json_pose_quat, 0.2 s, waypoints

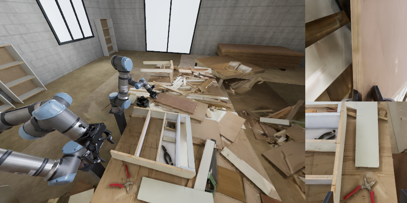R 371 -364 415, 48 2 -88, 2 -100 -1, 87. L 454 554 55, 68 -31 -66, 61 -26 75, 24. Camera 623 -551 929, -15 75 -64, 98 19 0
{"right": {"position": [0.371, -0.364, 0.415], "rotation": [0.007, -0.969, -0.006, -0.247], "gripper": 0.087}, "left": {"position": [0.454, 0.554, 0.055], "rotation": [0.349, 0.762, 0.499, 0.221], "gripper": 0.024}}

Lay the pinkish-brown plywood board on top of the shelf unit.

{"left": {"position": [0.440, 0.530, 0.055], "rotation": [0.346, 0.748, 0.517, 0.232], "gripper": 0.005}}
